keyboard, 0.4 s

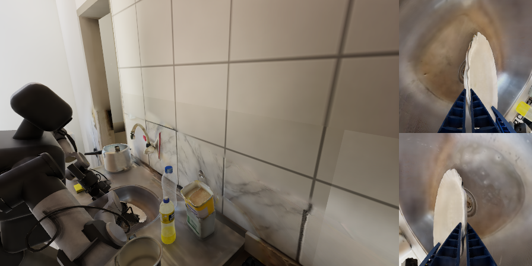R -396 714 798, -3 79 62, -19 60 -78, 7. L -502 713 915, 61 79 -6, 79 -60 13, 6. Camera 698, 0 30 95, 100 0 0

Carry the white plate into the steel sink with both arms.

R> a1 f22 s2 k7 q12 l7 x7 L> a3 f23 s2 i7 e12 j6 x6
